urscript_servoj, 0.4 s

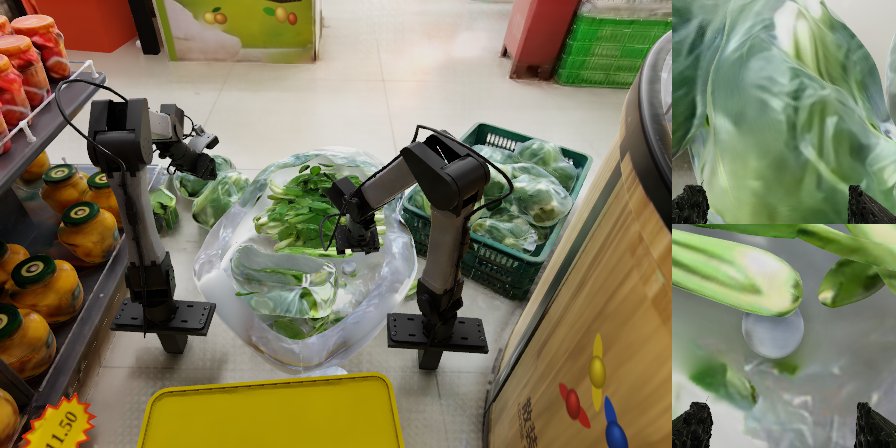R joints 43 95 42 -21 9 30, 242 -116 114, 30 6 -95, 18 -98 -1, 60. L joints 9 108 73 -27 17 29, 448 322 192, 48 -23 -85, -41 -91 1, 55. Camera -532 -103 917, 74 4 -67, 6 -100 1
servoj([0.7442, 1.6568, 0.7315, -0.3658, 0.1523, 0.5267]) # right
rq_move(92) # right
servoj([0.1638, 1.8903, 1.2681, -0.4654, 0.2991, 0.5050]) # left
rq_move(105) # left

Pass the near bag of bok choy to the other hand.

servoj([0.7563, 1.7146, 0.7055, -0.2756, 0.1781, 0.5452]) # right
rq_move(95) # right
servoj([0.1638, 1.8903, 1.2672, -0.4654, 0.2991, 0.5050]) # left
rq_move(108) # left
